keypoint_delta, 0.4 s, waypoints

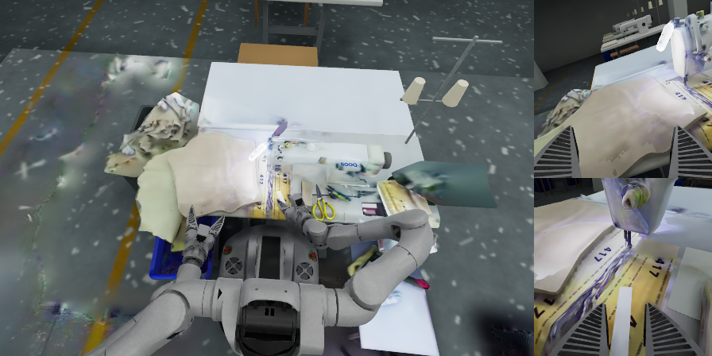R 101 1238 646, -33 58 74, 91 -1 41, 47. L -216 1080 501, 6 36 93, 94 30 -17, 118. Camera 1257, 2 85 52, 100 -2 0

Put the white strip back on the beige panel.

R497501500507501503494501497
